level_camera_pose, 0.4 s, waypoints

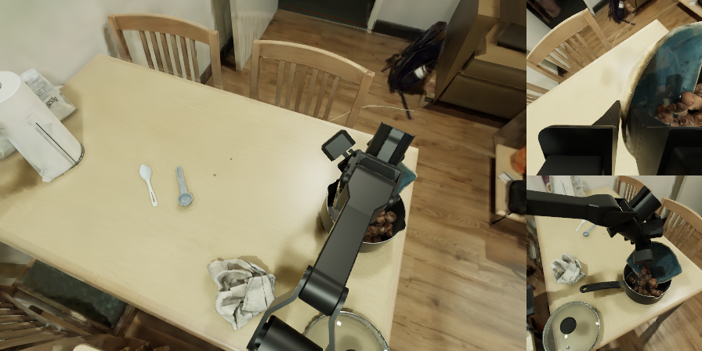R 218 558 357, 20 72 66, 65 41 -64, 4. Camera 765, 0 86 51, 100 -1 0
R554640339520572566565541436004

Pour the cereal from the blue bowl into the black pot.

R557635333528553580552561441000
